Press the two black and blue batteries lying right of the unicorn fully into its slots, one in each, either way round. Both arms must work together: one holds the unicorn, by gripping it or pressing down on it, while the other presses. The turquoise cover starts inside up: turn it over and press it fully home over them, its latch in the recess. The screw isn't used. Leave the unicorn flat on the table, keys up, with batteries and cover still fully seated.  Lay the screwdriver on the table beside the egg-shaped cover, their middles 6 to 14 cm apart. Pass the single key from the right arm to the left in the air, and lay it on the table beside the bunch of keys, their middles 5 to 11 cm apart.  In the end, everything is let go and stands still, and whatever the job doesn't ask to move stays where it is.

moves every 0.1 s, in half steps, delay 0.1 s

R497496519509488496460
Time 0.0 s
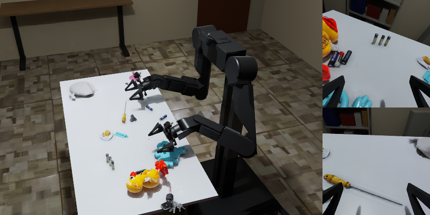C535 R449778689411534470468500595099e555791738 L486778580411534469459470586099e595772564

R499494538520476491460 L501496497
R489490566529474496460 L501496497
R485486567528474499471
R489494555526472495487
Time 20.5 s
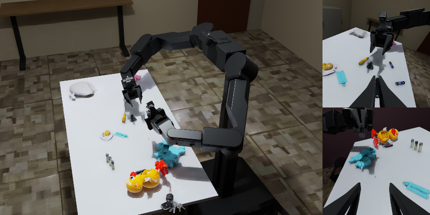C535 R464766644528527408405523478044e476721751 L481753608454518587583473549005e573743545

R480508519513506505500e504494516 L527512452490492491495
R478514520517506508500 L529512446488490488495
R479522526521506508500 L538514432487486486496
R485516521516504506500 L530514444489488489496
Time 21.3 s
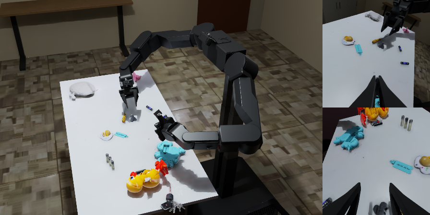C535 R458773650519551416402517488044e476717752 L491757586447537576570470564005e589731537

R483512522515504509500 L527514452489492489496
R480520524520504511500 L528514443488490488496
R477522527522504510500 L532516426487486486496
R481514521517504508500 L529514436489486489496
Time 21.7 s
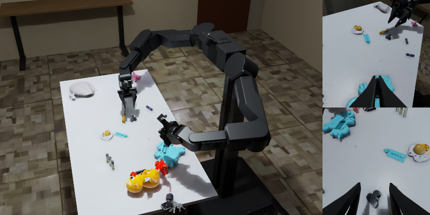C535 R454777653514562423401513492044e476715752 L495759577445546570565471570005e595725536

R480514519517504508500 L525520437490486487496
R481520521522504510500 L531522435489486485496
R478522520523504512500 L535520418487482484496
R489512511514500507500e499500498 L529518436488486488496
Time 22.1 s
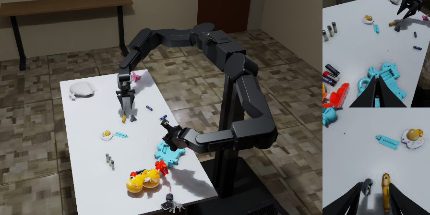C535 R450782657507573432400508498044e475713752 L500761565444555561557472577005e600719535

R489514511516500506500e498504496 L527516441491486489496
R483520511519504509500 L532520437487486486496
R482526510520504511500 L538520416484482483496
R494520502513500505500 L528514434489486489496
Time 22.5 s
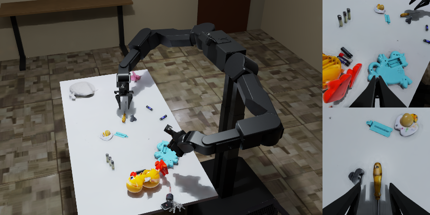C535 R446785661501581442400501501044e475712751 L505763554444564552548474584005e604715534

R504512498507498501500 L528516438491488489496
R503506497 L533520434487486486496
R502504499 L538518416485482485496
R501504497 L533514434488486488496
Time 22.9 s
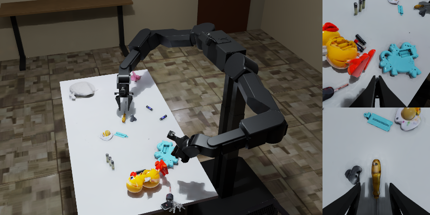C535 R446787661500584445400500501044e475713750 L509764543444571543540478589005e607711534

R501504497 L530520437488486488496
L533526434487486484496
L538526421486482482496
L530546437484480483496
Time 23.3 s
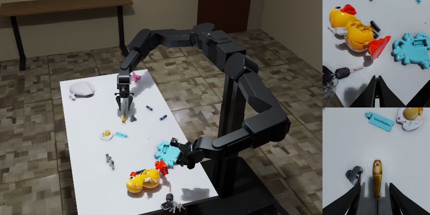C535 R447787661500584446400500500044e474713750 L514767532447578533532482593005e609709534

L522568460482480484496
L520578485489486483496
L516580502490490482496
L506578504489490485496
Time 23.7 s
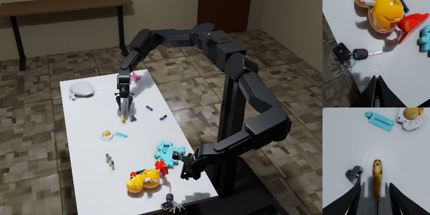C535 R447787661500584446400500500044e474713750 L518778521453587514516492598005e609709534

L505578517495494487496
L507568517495496489496
L508554508496496491496
L505544507497498493496
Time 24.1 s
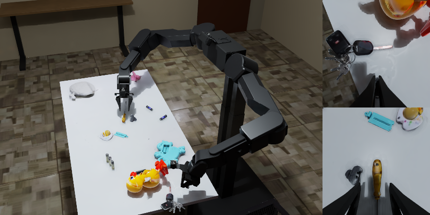C535 R447787661500584446400500500044e474713750 L518789521459591506509498600005e607714534

L505540507498498494496
L507536506499498494496
L512534502499498494496
L508530499498496496496
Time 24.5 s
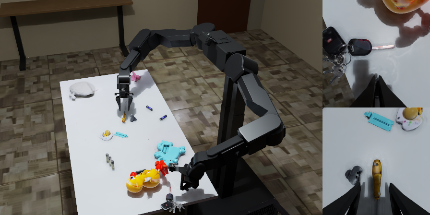C535 R446787661500584446400500500044e474713750 L518794522460592504508499600005e605716535

L510530498
L510532502
L508532503
L510528504
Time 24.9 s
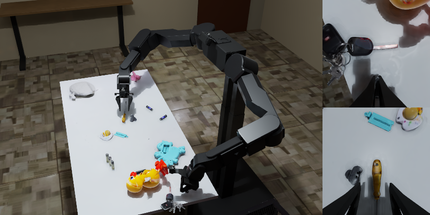C535 R446787661500584446400500500044e474713750 L518797521460592502507500600005e605717535

L510520502
L509516501
L509514501
L509514501
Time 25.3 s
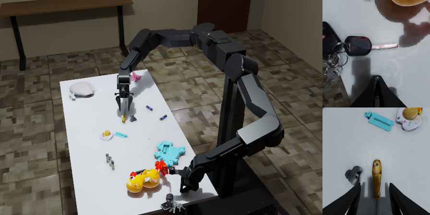C535 R446787661500584446400500500044e474713750 L518798522461592503507500600005e604718535

L507512501
L503508501
hold
hold
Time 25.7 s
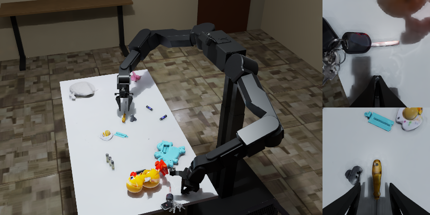C535 R446787661500584446400500500044e474713749 L519799522462592503507500600005e604718535

hold
R499520503 L502502499499500498522
R497542508 L500500500499500498522
R499550509 L500500500500500500517
R504548509
